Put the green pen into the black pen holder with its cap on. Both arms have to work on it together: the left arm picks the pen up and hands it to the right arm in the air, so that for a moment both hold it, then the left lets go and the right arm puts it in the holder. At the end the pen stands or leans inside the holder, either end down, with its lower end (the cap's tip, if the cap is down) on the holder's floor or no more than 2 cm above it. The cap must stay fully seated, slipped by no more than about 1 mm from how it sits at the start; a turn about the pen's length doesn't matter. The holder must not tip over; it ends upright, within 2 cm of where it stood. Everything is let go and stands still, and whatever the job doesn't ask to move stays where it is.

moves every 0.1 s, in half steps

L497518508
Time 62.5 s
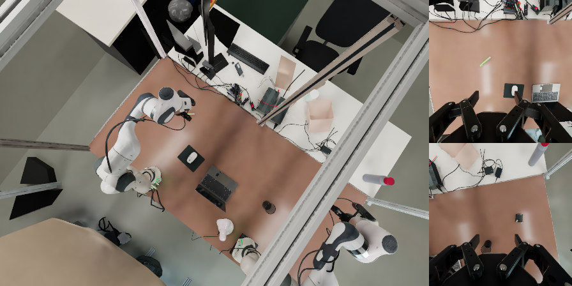C585 R689764163510599505569497428087e599721078 L451772316505600496580494440086e375715225

L495534515
L489570531502510500500
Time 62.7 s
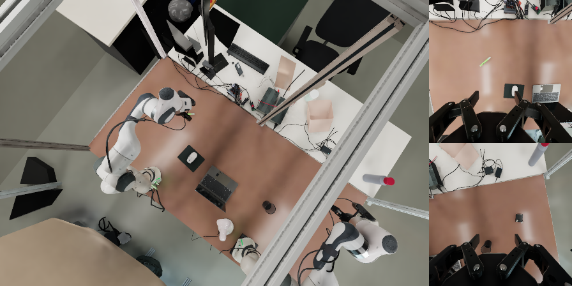C585 R689764163510599505569497428087e599721078 L451774317505600496580494440086e375715225

L485598546502520500500
L478630561502536502500
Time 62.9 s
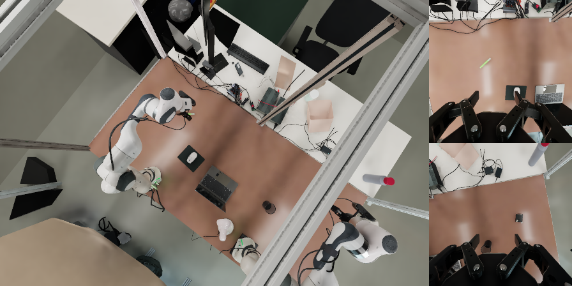C585 R689764163510599505569497428087e599721078 L450782320505600496577494436086e375715227

L473650569504546502500
L473660573504554504500
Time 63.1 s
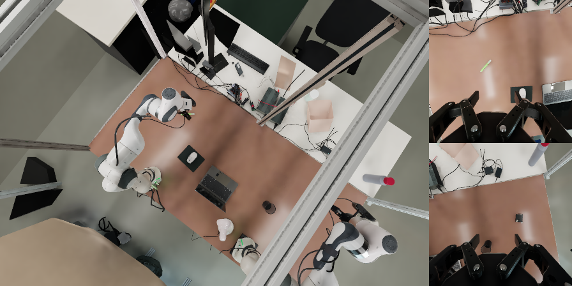C585 R689764163510599505569497428087e599721078 L449793325505600496569494428086e377716229

L472662575504556504500
L472660575507558505490
